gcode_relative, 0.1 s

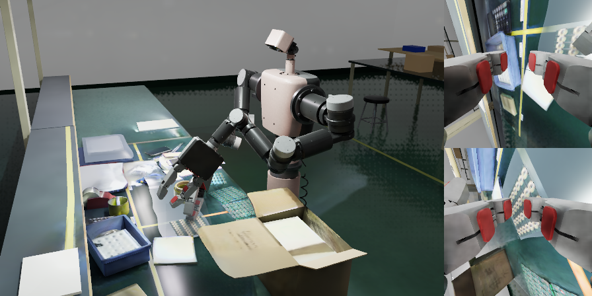R 531 188 34, 51 64 -57, -35 -44 -82, 30. L 628 224 141, 69 -1 -73, -73 2 -69, 50. Camera 908 1615 865, -32 -88 -34, -94 34 0

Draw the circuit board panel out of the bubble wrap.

T1 G91 G1 X-0.1 Y0.0 Z-0.5 A0.0 B0.0 C0.0 S30.0
T2 G91 G1 X0.0 Y0.0 Z0.0 A0.0 B0.0 C0.0 S49.6
